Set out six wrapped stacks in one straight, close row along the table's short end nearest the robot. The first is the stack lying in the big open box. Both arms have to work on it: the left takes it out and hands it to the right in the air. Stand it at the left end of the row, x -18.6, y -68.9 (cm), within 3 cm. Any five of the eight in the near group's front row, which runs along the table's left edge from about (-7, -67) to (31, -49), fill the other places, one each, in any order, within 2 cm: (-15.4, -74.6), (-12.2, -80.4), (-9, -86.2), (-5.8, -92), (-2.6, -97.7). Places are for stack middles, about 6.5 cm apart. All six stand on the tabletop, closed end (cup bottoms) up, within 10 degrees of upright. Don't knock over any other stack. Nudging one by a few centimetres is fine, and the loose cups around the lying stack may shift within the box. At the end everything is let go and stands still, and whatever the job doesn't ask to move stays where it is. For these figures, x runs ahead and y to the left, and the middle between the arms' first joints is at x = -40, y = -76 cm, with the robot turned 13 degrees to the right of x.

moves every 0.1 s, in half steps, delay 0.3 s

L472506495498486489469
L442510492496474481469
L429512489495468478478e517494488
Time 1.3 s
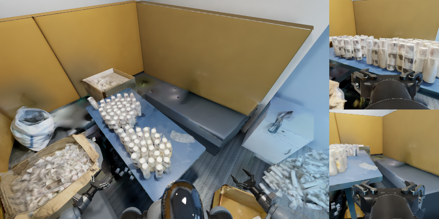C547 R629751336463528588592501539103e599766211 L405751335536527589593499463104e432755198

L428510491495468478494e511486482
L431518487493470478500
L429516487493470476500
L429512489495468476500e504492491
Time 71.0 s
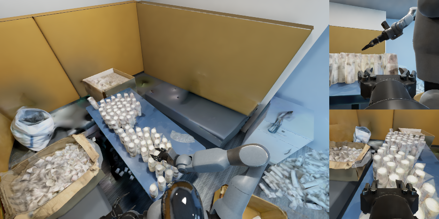C547 R479735364434555552561498580052e600640315 L455753294578491562562500422082e429713179

R428494516506510510500e435534546
R435494515504510507500e448544545
R443492513504508509500
R454490512504506507500
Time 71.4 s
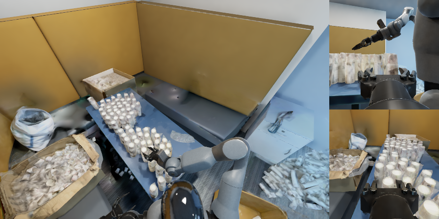C547 R465735367435549559566498575052e586644325 L455753294578491562562500422082e429713179

R475494508
R477492509501502504500e500538525
R479492511501504504500e503550532
R479494509501506506500
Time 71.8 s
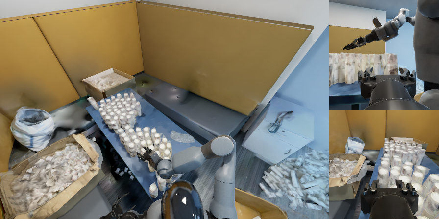C547 R455735368437545563570499572052e576650331 L455753294578491562562500422082e429713179

R480492507
R483494504e496530516
R488492507e504538519
R490494508501504504500
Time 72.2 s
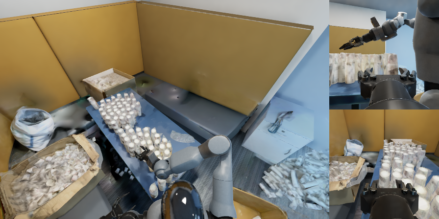C547 R451735369437544564572500570052e575656335 L455753294578491562562500422082e429713179

R489492510501504504500
R486494505e497528514
R490492506e504536515
R497494505
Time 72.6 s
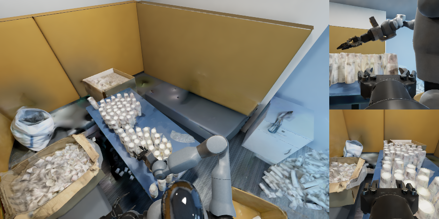C547 R448735370437543565572500569052e574662338 L455753294578491562562500422082e429713179

R501492506
R502492507
R501492506
R499494504
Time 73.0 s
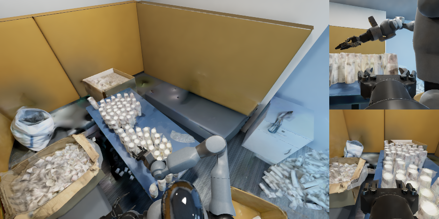C547 R447735370437543565572500569052e574666340 L455753294578491562562500422082e429713179

R499496504
R500496502
hold
hold
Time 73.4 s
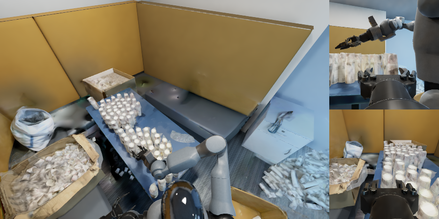C547 R447735370437542566572501569052e574666340 L455753294578491562562500422082e429713179

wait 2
R490520514
R481542526499502498500
R474554533
R469548534e478568522
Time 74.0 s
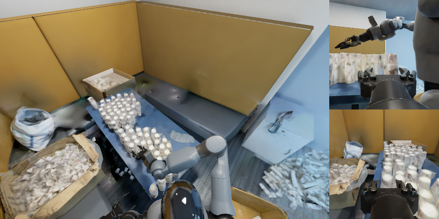C547 R446734371437542566572500569052e574667340 L455753294578491562562500422082e429713179

R468540538e484576523
R466536537
R469520527
R481522518e489548510
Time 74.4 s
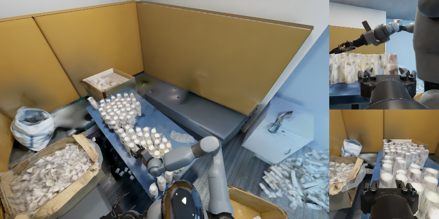C547 R441743378438542566573499568052e569674343 L455753294578491562562500422082e429713179

R492522506497500495470e500542508
R500522500495502497470
R503520495497500497479
R502520492497500497483
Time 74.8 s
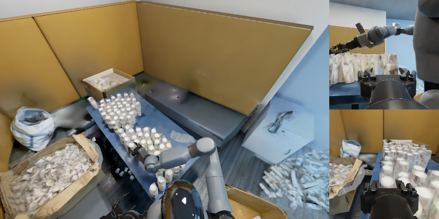C547 R435744384438541567573499568048e567682345 L455753294578491562562500422082e429713179

R502520492497500497483
R502520492497500497483
R502486490
R501454488
R497420489e517482496
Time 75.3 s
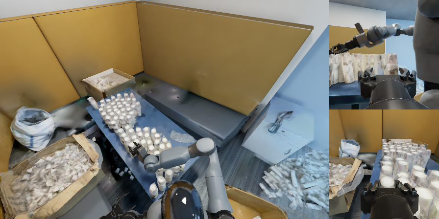C547 R435745384439542567574499568041e567684345 L455753294578491562562500422082e429713179

R493398494e519482496
R495436495
R495474497
hold
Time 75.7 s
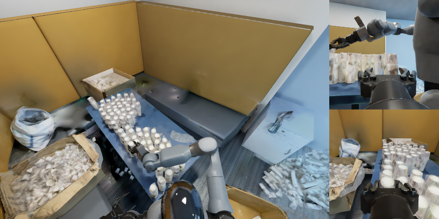C547 R436735382440545566574499568041e568681345 L455753294578491562562500422082e429713179

hold
hold
hold
hold
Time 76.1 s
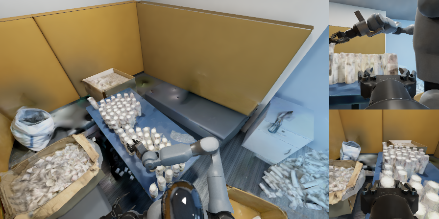C547 R435730382439544566574500568040e569680345 L455753294578491562562500422082e429713179

hold
hold
hold
hold
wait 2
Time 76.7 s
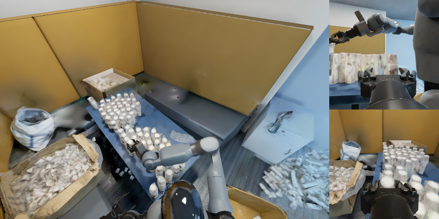C547 R435730382439544566574500568040e569679344 L455753294578491562562500422082e429713179

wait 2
R498458491500496500490
R496418485
R508388485500494502490
R520388486500494500490
R543390494500494500490
R552398488500494500490
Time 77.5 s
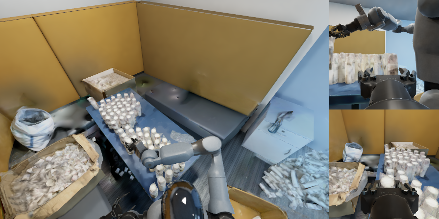C547 R435720379438545564572500570040e571675343 L455753294578491562562500422082e429713179

R565426495500496500490
R562450490500494500490
R567476494
R568482492498496500490
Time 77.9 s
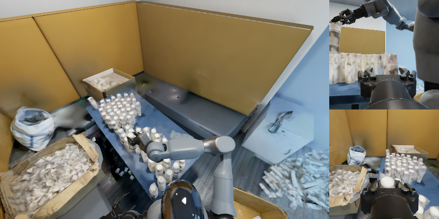C547 R443699377435545561569499573040e583666339 L455753294578491562562500422082e429713179

R568496490
R570498492500496500490e577490461
R570504490499494498490e577486455
R573502495
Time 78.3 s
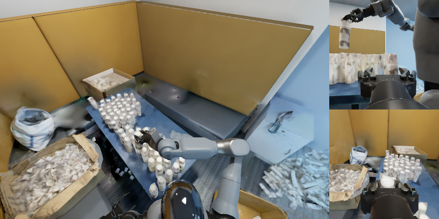C547 R457693376434546559566500575040e598665334 L455753294578491562562500422082e429713179

R571504495498498500490
R570504490498496500490
R572502493e569500443
R572504493498496500490e567494436
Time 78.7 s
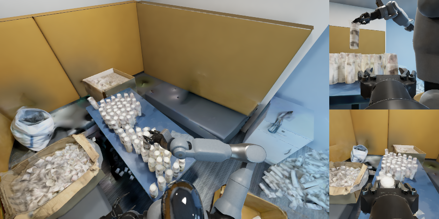C547 R471693374432546557564499577040e613664326 L455753294578491562562500422082e429713179

R571502495
R573502497500498498490
R570504492500496498490
R571502495498496500490e554508429
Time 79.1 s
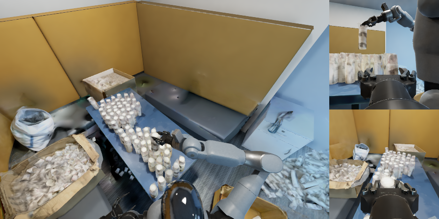C547 R486693373431547555562500579040e627665315 L455753294578491562562500422082e429713179

R571502495e549504425
R575500497500498500490
R571502495
R571502495498498500490e536522435
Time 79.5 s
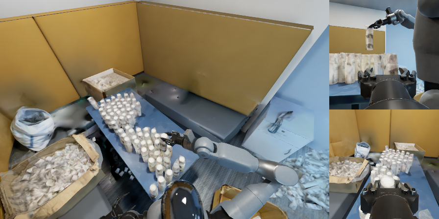C547 R500693371429548552559499581040e639670303 L455753294578491562562500422082e429713179

R571502495496496499490e532516434
R573500497
R576498502500500502490
R573498497500498500490
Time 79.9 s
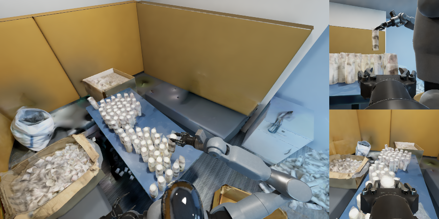C547 R514693369428548550557499582040e647674289 L455753294578491562562500422082e429713179

R575498497498498500490e513496429
R574496499
R574506501500498502490
R570516498498496501490
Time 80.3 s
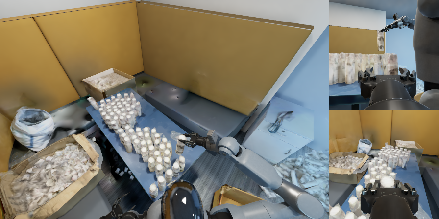C547 R529694368427549547554499584040e652678276 L455753294578491562562500422082e429713179

R557536501
R543548502
R523564497
R507572496
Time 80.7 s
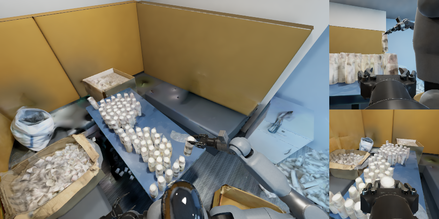C547 R543697367426550545552500585040e654682266 L455753294578491562562500422082e429713179

R499576494
R497576495
R497576495
R499576496
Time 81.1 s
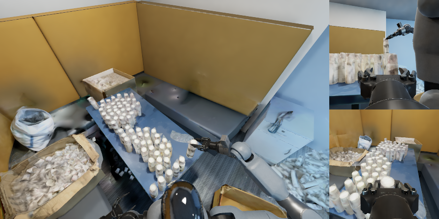C547 R547709368426549546553499585040e656692262 L455753294578491562562500422082e429713179

R499576496
R499576496
R499546496
R498540493
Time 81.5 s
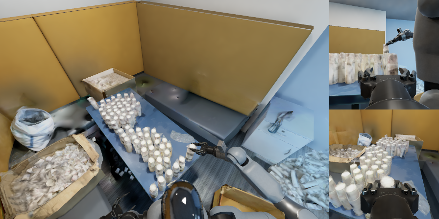C547 R547723368426549546552499585040e656697260 L455753294578491562562500422082e429713179

R495544495
R494552492
R497530495
R498524493
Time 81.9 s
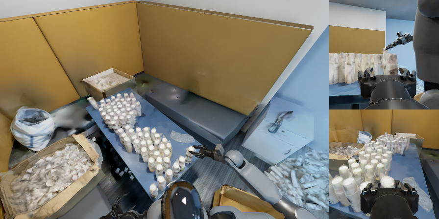C547 R547733367426549546552499585040e656699260 L455753294578491562562500422082e429713179

R495524495
R494526492
R495522495
R495520495
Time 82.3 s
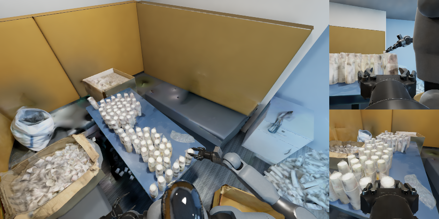C547 R546739367426549546552500585040e656699260 L455753294578491562562500422082e429713179

R497518495
R497516495
R497516495
R497516495
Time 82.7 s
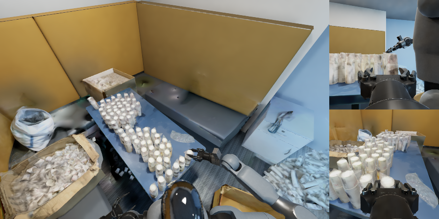C547 R545742366426549546552500585040e656698260 L455753294578491562562500422082e429713179

R497512495
R499508498
R500506498
R500506498
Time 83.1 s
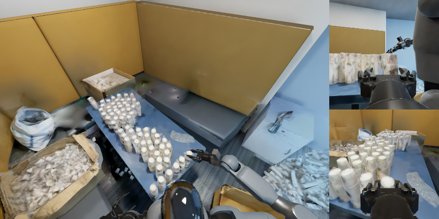C547 R545744366426549546552500585040e656698260 L455753294578491562562500422082e429713179

R500504498
R500504498
R500504498
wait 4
R500502498500500500518
R502502499500500500518
R519482488500500498514
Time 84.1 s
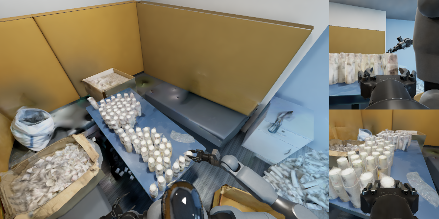C547 R545745366426549545552500585040e656698260 L455753294578491562562500422082e429713179

R536460480
R544438478
R549436475
R553434476
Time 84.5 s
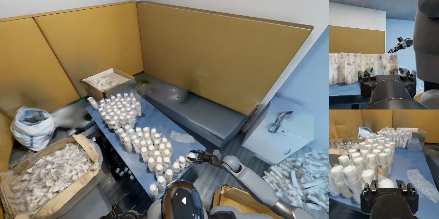C547 R548745363426551544552501585056e656704256 L455753294578491562562500422082e429713179

R554438474e486526455
R534462488e494500472
R515488499
R504498501
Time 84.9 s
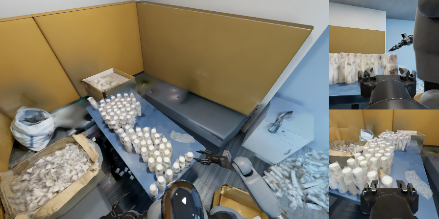C547 R557733357426550544552501586057e653720246 L455753294578491562562500422082e429713179

R503496503
R503496503
R503496503
hold
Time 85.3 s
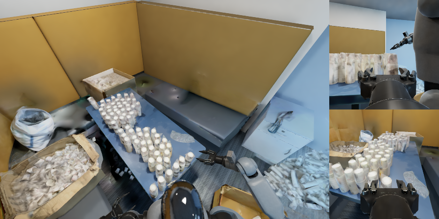C547 R560730355426550545552500585057e652720243 L455753294578491562562500422082e429713179

hold
hold
hold
hold
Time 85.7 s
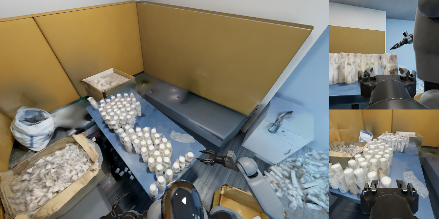C547 R560730356426550545552500585057e652720243 L455753294578491562562500422082e429713179

hold
hold
hold
hold
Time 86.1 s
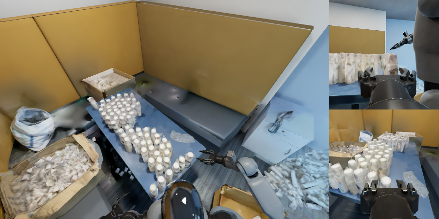C547 R561730356426550545552500585057e652720243 L455753294578491562562500422082e429713179

hold
hold
hold
hold
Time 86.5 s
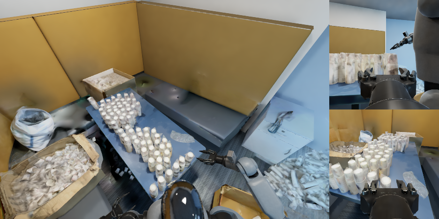C547 R561730356426550545552500585057e652721243 L455753294578491562562500422082e429713179

done
